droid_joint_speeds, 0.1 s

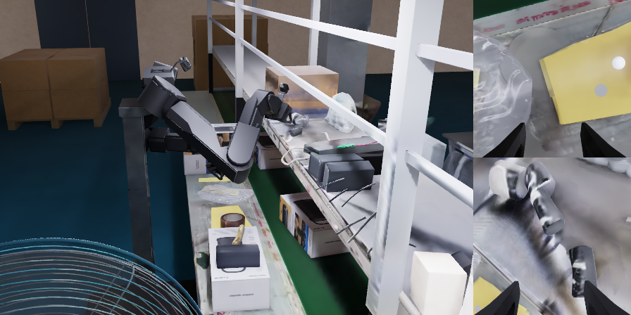R joints -53 34 45 -116 -57 -21 73, 477 -90 523, 59 49 -64, 63 -77 -1, 51. L joints -20 -22 -9 113 17 1 -65, 257 231 165, 39 -11 -92, -25 -97 1, 44. Camera 50 -1820 1011, 13 93 -34, 99 -14 0

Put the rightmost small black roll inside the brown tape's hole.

[0.07, 0.00, 0.10, 0.25, 0.03, 0.16, -0.30, 0.48, 0.00, 0.00, 0.00, 0.00, 0.00, 0.00, 0.00, 0.55]
